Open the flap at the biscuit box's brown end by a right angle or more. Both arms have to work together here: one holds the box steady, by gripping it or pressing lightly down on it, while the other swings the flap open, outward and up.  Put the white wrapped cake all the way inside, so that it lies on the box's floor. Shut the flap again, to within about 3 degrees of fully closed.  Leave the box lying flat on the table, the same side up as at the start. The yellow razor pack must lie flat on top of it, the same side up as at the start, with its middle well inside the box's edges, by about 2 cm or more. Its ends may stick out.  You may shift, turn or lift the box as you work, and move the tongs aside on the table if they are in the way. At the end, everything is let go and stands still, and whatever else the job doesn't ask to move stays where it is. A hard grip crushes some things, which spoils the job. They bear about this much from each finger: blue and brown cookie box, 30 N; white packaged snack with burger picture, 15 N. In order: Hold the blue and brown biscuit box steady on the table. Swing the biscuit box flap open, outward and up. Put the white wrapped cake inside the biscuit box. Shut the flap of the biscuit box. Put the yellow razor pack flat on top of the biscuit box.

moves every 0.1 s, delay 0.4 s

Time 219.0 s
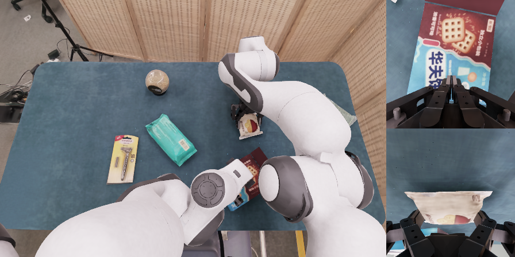C569 R556707330510576436599500516075e560611262 L533695268530595512562490422001e457552223

R501486499 L498501499
R501479499 L498501499
R502460497501508500500 L498501499
R503441494503515500500 L498501499
R508426487504521501500 L498501499
R510417478504525504500 L498501499
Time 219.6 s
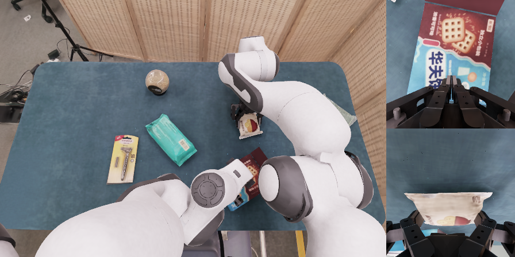C569 R556707331510577437599500515075e560610262 L533695268530595512562490422001e457552223

R507432473502519505500 L498501499
R511439463500520505500 L498501499
R513446455500522505500 L498501499
R516456449499523505500 L498501499
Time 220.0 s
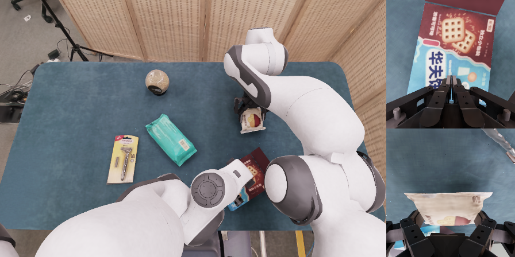C569 R559698334505580441600496503075e563604261 L533695268530595512562490422001e457552223

R521461445499523505500 L498501499
R518467447498520505500 L498501499
R518477445498520505500 L498501499
R517485445498521505500 L498501499
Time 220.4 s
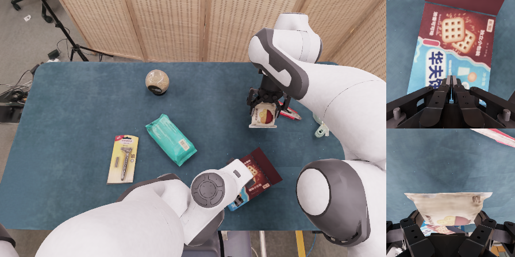C569 R566682329490583445598498480075e571587253 L533695268530595512562490422001e457552223

R513489449498519505500 L498501499
R511498449497520506500 L498501499
R509504451497521506500 L498501499
R505506455497519506500 L498501499
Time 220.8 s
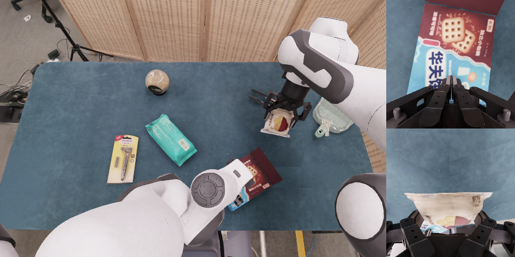C569 R576678320479583448592500462075e577576245 L533695268530595512562490422001e457552223

R501513459496520506500 L498501499
R497515463496520506500 L498501499
R493515468496519506500 L498501499
R491506475497514506500 L498501499
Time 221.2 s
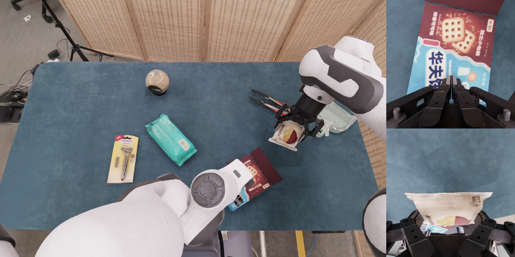C569 R583683311469582451585501448075e581571240 L533695268530595512562490422001e457552223

R488504480497514506500 L498501499
R487503486497515507500 L498501499
R486504488497515507500 L498501499
R488505488497514507500 L498501499
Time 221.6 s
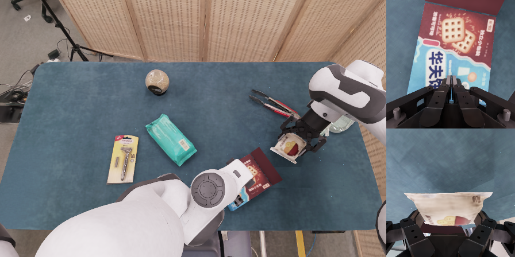C569 R587692302459579455575501434075e585571238 L533695268530595512562490422001e457552223

R489504489497512506500 L498501499
R488501490496512507500 L498501499
R487499492496513507500 L498501499
R487498493496514508500 L498501499
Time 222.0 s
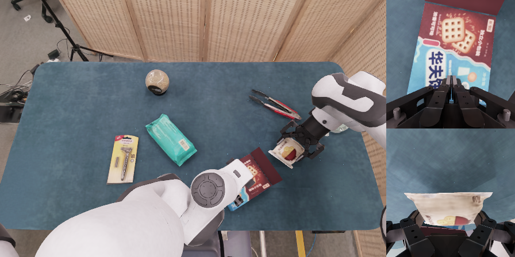C569 R586696300454578458568501427075e586571238 L533695268530595512562490422001e457552223

R488498494496515508500 L498501499
R489496494496513507500 L498501499
R490493494497510506500 L498501499
R490490495498507505500 L498501499
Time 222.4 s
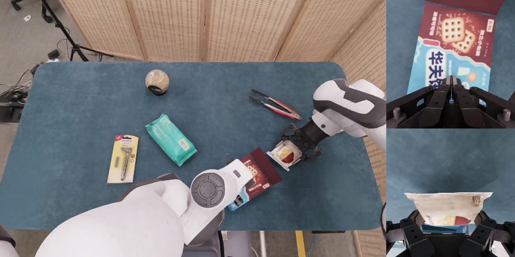C569 R585700299448575459562500421075e588573238 L533695268530595512562490422001e457552223

R490487497499505505500 L498501499
R489486497500505505500 L498501499
R490486497500505505500 L498501499
R492487496500503504500 L498501499
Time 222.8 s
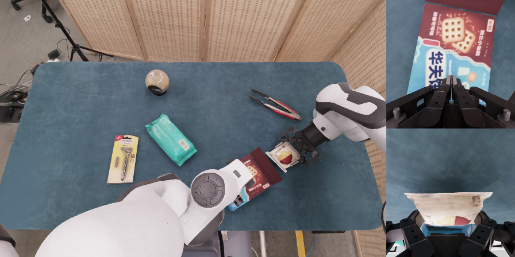C569 R585703298443573461555498416075e590575239 L533695268530595512562490422001e457552223

R494488493500502503500 L498501499
R496489493 L498501499
R497491495 L498501499
R498494497 L498501499
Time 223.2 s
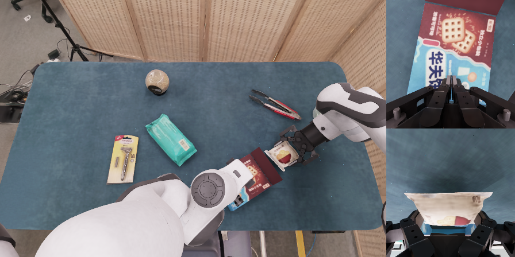C569 R584702299441572463552499415075e590575239 L533695268530595512562490422001e457552223

R498498499 L498501499
L498501499
R500503501 L498501499
R501503501 L498501499
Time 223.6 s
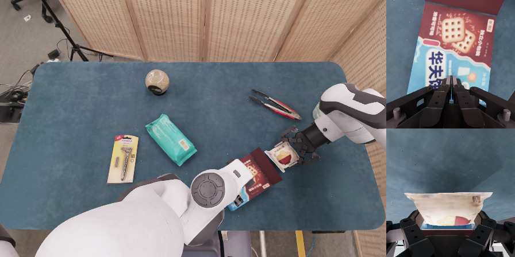C569 R583699297439570464550500414075e590573237 L533695268530595512562490422001e457552223

R501503502 L498501499
R502503502 L498501499
R502503502 L498501499
R502503502 L498501499
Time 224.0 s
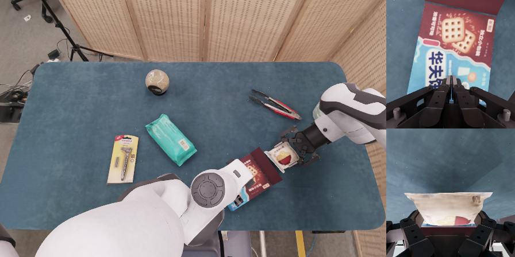C569 R582698297439570464551500414075e589572237 L533695268530595512562490422001e457552223

R501503502 L498501499
R501503502 L498501499
R492511497 L498501499
R483519492 L498501499
R471520485 L498501499
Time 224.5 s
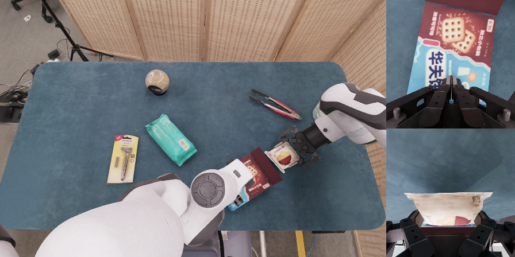C569 R582698297439570464551501414075e589572237 L533695268530595512562490422001e457552223

R462517479 L498501499
R457511476 L498501499
R457504475 L498501499
R461499476 L498501499
R466495477 L498501499
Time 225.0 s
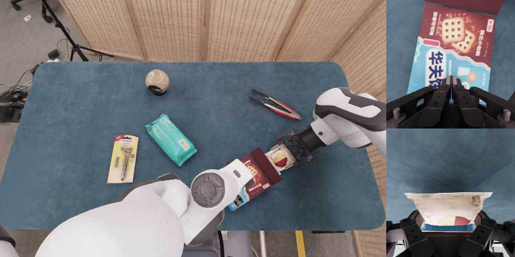C569 R577703294438570465550501414075e589572237 L533695268530595512562490422001e457552223

R473495480501499497500 L498501499
R479496483 L498501499
R487496487 L498501499
R493496491 L498501499
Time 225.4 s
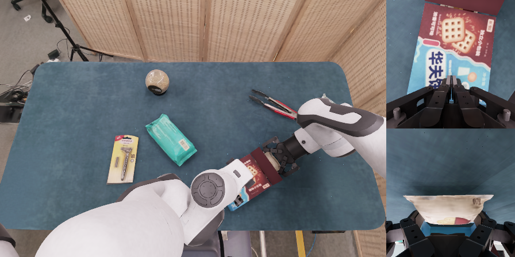C569 R566707289437569464551501414075e587571237 L533695268530595512562490422001e457552223

R496496494 L498501499
R497496496 L498501499
R498496497500499498510 L498501499
R498496497500499498510 L498501499
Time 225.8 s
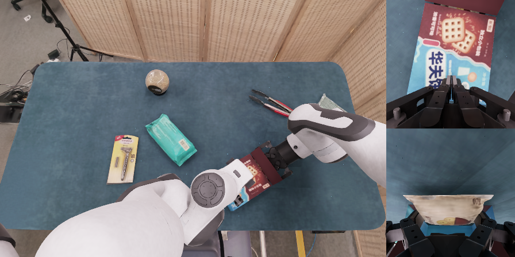C569 R560707285437569464551501414075e584568235 L533695268530595512562490422001e457552223

R498496498500499499509 L498501499
R500498499 L498501499
L498501499
R502501500 L498501499
